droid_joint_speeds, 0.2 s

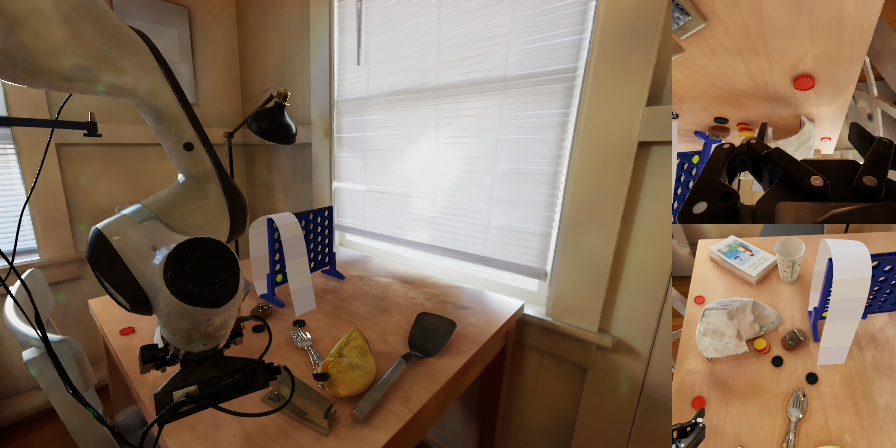R joints -91 18 70 -159 57 146 -149, 357 23 80, 18 69 -70, -97 26 1, 88. Camera 174 -503 434, 70 68 -23, 70 -71 0

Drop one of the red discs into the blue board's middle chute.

[0.23, 0.31, -0.26, 0.03, -0.12, 0.26, -0.03, 0.40]
